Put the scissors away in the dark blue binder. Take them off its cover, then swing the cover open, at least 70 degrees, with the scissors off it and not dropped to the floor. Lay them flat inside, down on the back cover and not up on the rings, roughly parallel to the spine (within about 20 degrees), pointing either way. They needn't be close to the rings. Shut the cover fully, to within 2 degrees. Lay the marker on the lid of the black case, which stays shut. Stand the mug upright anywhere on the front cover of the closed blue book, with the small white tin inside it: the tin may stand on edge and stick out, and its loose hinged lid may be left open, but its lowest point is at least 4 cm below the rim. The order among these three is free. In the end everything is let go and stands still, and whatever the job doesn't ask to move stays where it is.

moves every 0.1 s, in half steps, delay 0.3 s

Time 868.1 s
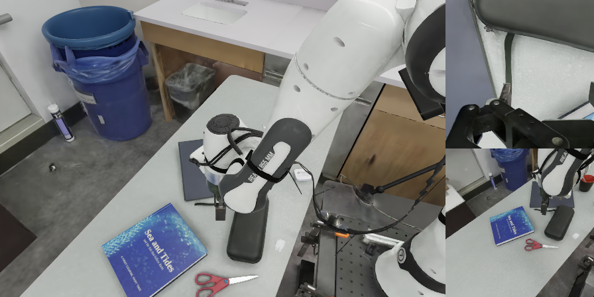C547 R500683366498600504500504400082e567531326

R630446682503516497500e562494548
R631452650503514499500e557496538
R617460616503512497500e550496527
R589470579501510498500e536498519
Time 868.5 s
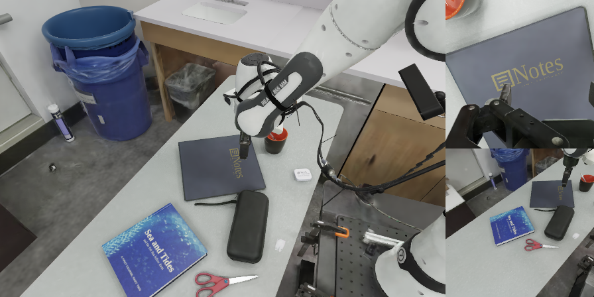C547 R523671413500600508486508401082e580529340

R550482540e520498509
R513492511e506500502
R494498498
R495500496
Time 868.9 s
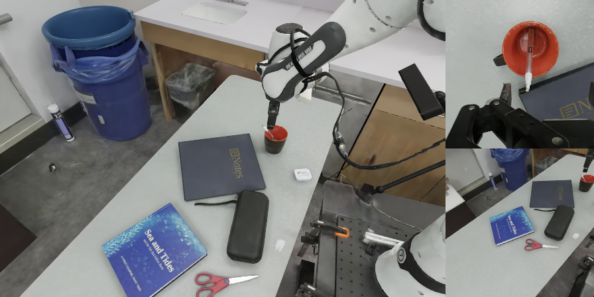C547 R546663436502600510477510403082e589529346

hold
hold
hold
hold
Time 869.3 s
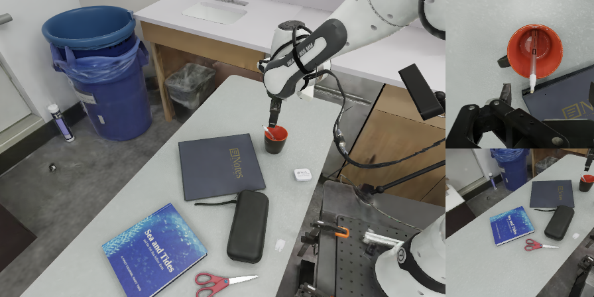C547 R546663436502600509477509403082e590529346

R508520490500494500481
R515540480501486498481
R522560472502482501460
R524562472502482501467
R517540480502488501474
R508530490500492500475
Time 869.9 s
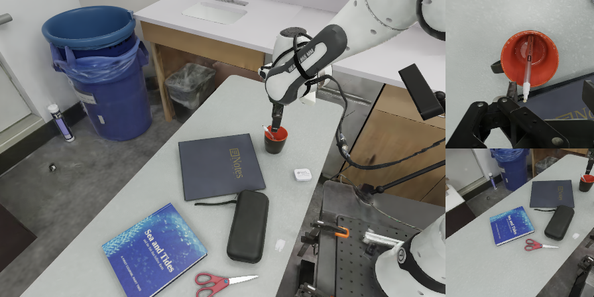C547 R548668433502600509484509402066e589529347

R503528492500492500483
R505536498500496500490
R504534501
R501528504
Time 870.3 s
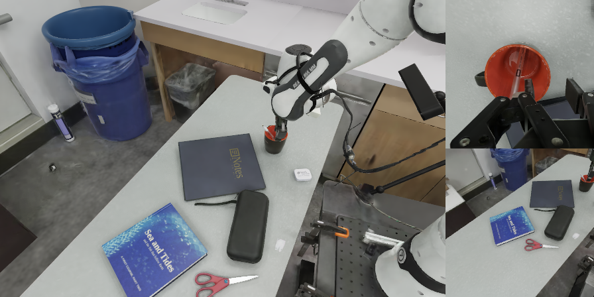C547 R552677429502600509493509401033e589531349

R498526506
R500528506
R501528504
R499516504502498501473
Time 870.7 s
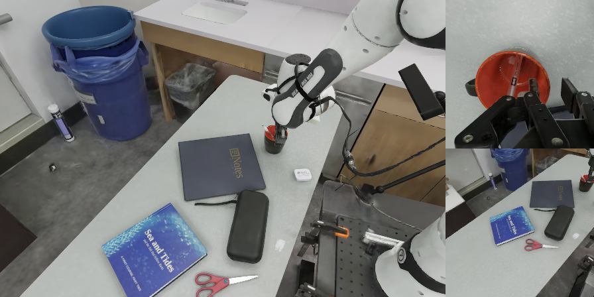C547 R552683429501600509494509401027e588534353

R499504504502498501473
R499498502500500500475
R500498500500500500484
R500500500500500500492
